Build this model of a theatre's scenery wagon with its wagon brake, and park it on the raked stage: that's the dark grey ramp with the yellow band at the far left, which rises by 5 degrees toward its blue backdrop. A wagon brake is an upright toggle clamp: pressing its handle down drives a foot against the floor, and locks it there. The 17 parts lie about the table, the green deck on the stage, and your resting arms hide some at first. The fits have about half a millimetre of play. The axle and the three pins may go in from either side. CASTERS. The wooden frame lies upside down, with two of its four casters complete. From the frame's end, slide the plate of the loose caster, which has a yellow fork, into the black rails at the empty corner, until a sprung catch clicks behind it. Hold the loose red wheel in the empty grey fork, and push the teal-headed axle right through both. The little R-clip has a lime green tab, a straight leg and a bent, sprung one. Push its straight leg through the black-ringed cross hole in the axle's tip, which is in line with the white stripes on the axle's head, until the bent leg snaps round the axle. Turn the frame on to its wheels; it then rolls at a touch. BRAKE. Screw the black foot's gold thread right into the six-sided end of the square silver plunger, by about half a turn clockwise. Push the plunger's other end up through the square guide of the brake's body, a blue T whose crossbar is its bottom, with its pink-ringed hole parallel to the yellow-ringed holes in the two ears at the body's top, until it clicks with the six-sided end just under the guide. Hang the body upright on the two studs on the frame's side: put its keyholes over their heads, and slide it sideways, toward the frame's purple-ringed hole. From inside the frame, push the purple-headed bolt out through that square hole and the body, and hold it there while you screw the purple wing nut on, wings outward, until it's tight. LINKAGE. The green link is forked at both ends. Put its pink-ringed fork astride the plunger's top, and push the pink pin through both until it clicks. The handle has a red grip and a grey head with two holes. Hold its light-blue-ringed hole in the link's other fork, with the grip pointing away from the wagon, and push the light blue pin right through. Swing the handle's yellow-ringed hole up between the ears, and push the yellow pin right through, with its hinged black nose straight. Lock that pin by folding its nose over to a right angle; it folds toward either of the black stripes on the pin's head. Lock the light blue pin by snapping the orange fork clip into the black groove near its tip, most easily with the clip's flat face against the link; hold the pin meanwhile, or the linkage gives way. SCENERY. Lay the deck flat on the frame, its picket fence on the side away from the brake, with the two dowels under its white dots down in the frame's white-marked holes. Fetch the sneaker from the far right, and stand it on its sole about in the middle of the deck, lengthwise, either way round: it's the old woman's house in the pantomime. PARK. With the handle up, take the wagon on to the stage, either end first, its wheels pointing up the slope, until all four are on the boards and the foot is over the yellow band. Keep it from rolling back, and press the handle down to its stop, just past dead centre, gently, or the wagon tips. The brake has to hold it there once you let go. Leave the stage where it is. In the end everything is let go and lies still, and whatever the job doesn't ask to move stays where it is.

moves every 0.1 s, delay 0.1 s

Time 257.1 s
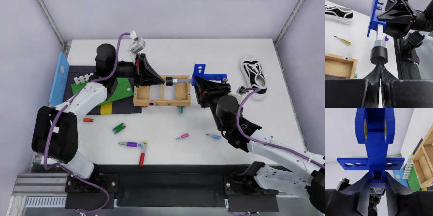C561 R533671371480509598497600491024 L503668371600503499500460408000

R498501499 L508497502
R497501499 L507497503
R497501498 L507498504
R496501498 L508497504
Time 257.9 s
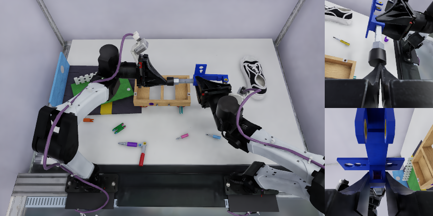C561 R534671371482509598497600491024 L506668371600503499501460409000

R493500497500496501490 L513498504
R493499498500496501490 L513498504
R493498498500496501490 L513499504
R493498498500496501490 L515498504
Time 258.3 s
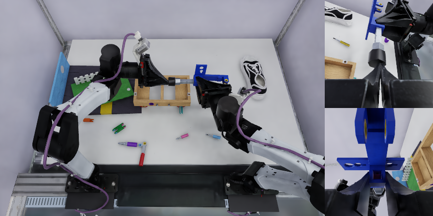C561 R534672371482509598497600491024 L507668371600503499501460408000

R493498498500496501490 L517499503
R493498498500496501490 L518499502
R492498497500496501490 L519499501
R491498497500496501490 L520499500
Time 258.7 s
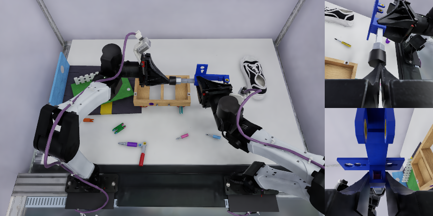C561 R535672372483509598497600491024 L508668372600503501502460408000

R490498496500495501490 L520499498
R500500500500500500490 L500500500500500500500
R500500500 L500500500
hold
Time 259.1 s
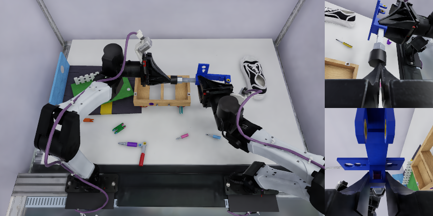C561 R536672372485509599497600491024 L508668373600503502503460408000

hold
hold
hold
R498500499 L499500499
R496500498 L496500499
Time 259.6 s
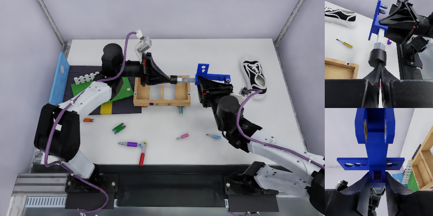C561 R536672372484509598497600491024 L508668373600503502503460408000

R495499498500498500490 L494500499
R494499497500497501490 L494500499
R492498496500496501490 L495500498
R493498497500497501490 L497500498
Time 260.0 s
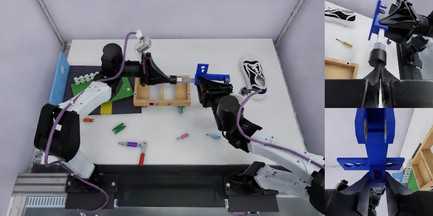C561 R535672372483509598497600491024 L508668373600503502503460409000

R494498497 L498500498
R495498498 L498499498
R496498498 L498499499
R496498498 L498499499
R496498498 L499499498
R496498498 L499499498
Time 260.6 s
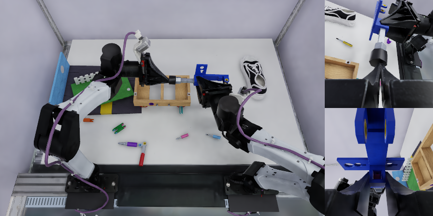C561 R535672371481509598497600491024 L507669373600503502503459409000

R497498498
R498498499
L501498501
L501498501
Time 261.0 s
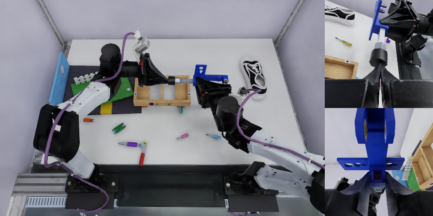C561 R534672371481509598497600491024 L506669372600503501502459409000

L501498501
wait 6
R498499500 L500499500
R496499499500498500490 L499499500
R496499499 L498499500501502500500
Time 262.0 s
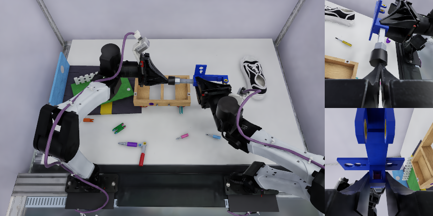C561 R534672371481509598497600491024 L506669372600503501502459409000

R496499499 L498499500
R496499499 L500499500
R496499499 L503499501
R496499499 L505499500
R495499498 L506499500
R494498498500497500490 L507499500
R493498498500496501490 L509499499
R492498497500496501490 L510499499
R491498497500495501490 L512499499
R490498497500495501490 L513499499
R489498496500494501490 L514499498
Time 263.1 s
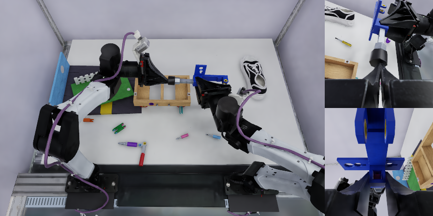C561 R534672371481509598496599491024 L506668372600503501502460409000

R489498496500494501490 L515500499
R490498497500495500490 L514501500
R492498498500496500490 L513502503
R495498499 L512502505
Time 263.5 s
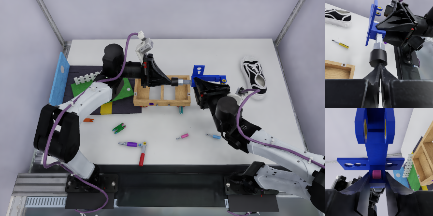C561 R532671370478509597496599490024 L509667370600503498500460408000

R497500499 L512503506
L511504507
L512505508
R503501501 L511506509
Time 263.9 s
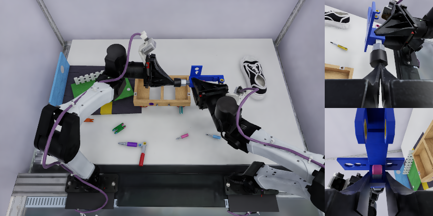C561 R530671369474509596496599490024 L512667369600503497499461408000

R504500502 L511506509
R504500502 L511506509
R504500502 L512506509
R504500502 L512506509
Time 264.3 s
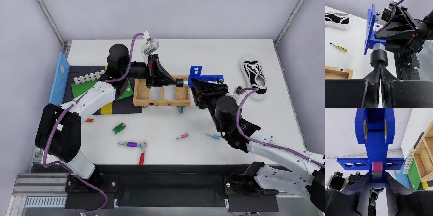C561 R530671369474509596496599490024 L514667369600503498499461408000

R504500502 L511506509
R503500501 L512507508
R502500501 L513507507
L514506506
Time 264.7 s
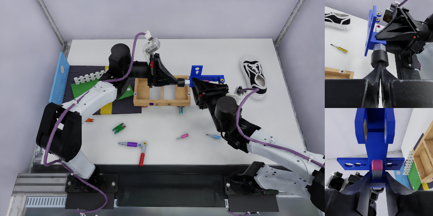C561 R531671370477509597496599490024 L515667370600503499500461408000

L515506505
L516506504
R496501498 L515506503
R494500497500496500490 L514506502
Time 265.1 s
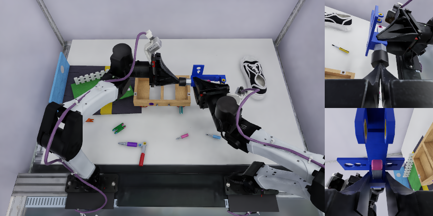C561 R532671370479509597496599490024 L516667371600503500501461408000

R493500496500495500490 L513506501
R491500496500494500490 L513506501499502501500
R494500497500496500490 L511506501
R496501498500497500490 L508506502
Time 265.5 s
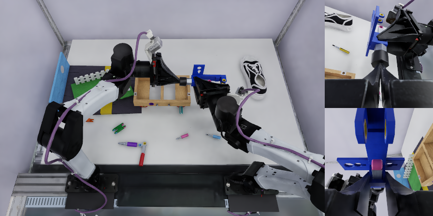C561 R532671370479509597496599490024 L517667372600503501502461408000

R499501499500498500490 L506506502
R501502500500500500490 L504506502
R502502500 L503507502
R502502500 L504507502
R502502500 L504506503
R502502500 L504507503
R502502500 L504506503
R502502500 L504507503
R502502500 L504506503
R502502500 L504507503
R501502500 L503506503
L503506502
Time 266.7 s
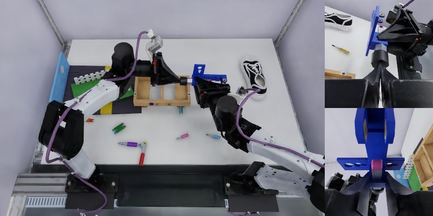C561 R533671371480509598496599490024 L517667372600503500501460408000

L502504501
L501502500
R499500498
R499501498
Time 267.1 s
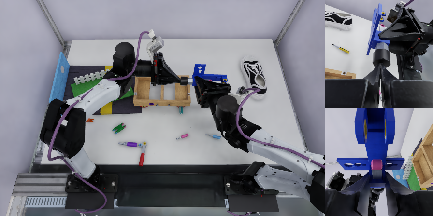C561 R533671371480509598497599490024 L517668372600504499501460408000

hold
hold
hold
hold
hold
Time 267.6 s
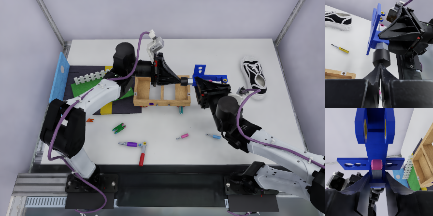C561 R533671371480509598496599491024 L517668372600504499500460408000

L486501500
L473501500
L464510494502501506527
L459519488504502512527
R507502504499505498490 L461525478506504517524
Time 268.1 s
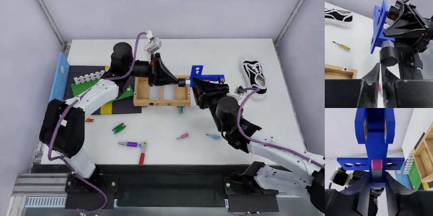C561 R530671369473508596495599491024 L514670373600506499501461408015

R512504506499508497490 L464529471507507521500
R513504506499509497490 L466532469508508523514
R512504506499508498490 L466535469508508524514
R510504505499507498490 L464539467507507526513
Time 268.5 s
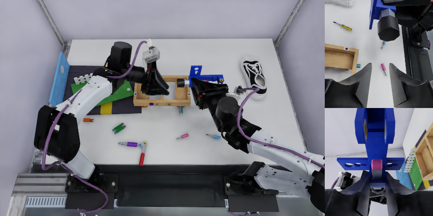C561 R530670369474507596495599491024 L507679367597525495503468405036

R507504504499505498490 L463540465507507527500
R505503503499503498490 L470525473506505519500
R502503501 L471523473507505519500
L471522474508505519500
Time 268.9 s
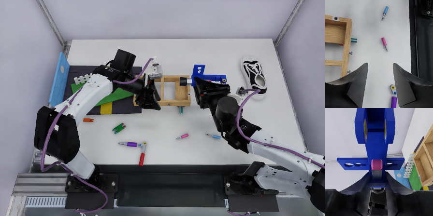C561 R533671370479508597496599491024 L499691360586549490503475403044

L475517478506504515500
L473524475505504518500
L470530474505503520500
L474526477503502517500
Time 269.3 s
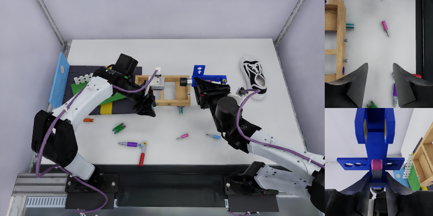C561 R533671370479509597496599490024 L496696355578562491501483401044

L472527476504503518500
L471528478505503520500
L474523480504502516500
L472526477504502518500
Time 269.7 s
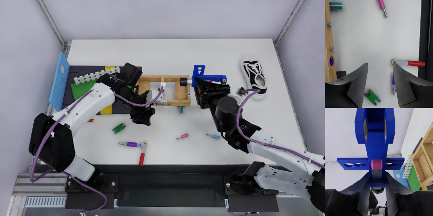C561 R533671370479509597496599490024 L491705349565576490498489401044

L470528478505502520500
L474523481504500516500
L474523481504501517500
L474521485505500515500
